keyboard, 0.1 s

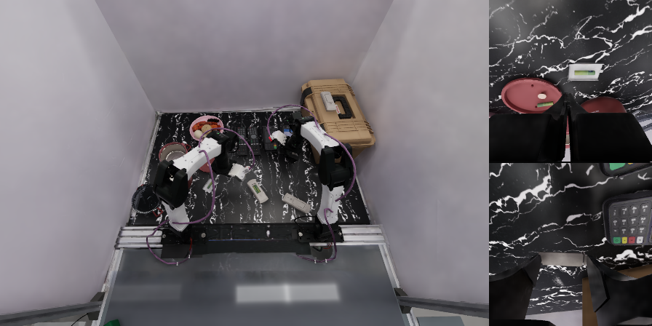R 244 883 557, -19 98 4, 31 2 95, 61. L -124 849 442, 4 99 -11, -44 -8 -89, 0. Camera 952, 0 86 50, 100 0 0

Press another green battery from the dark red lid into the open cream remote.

R> a11 r3 s9 q3 x6 L> a13 f3 w4 i1 q2 j1
